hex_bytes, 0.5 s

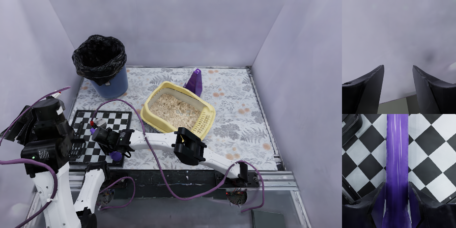R -301 835 349, -60 69 40, 67 16 72, 34. L -456 492 233, -91 28 31, 31 95 7, 45. Camera 887, 1 84 54, 100 -2 0

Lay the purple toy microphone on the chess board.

8057FE7FD800800800FFF800800800800800800754
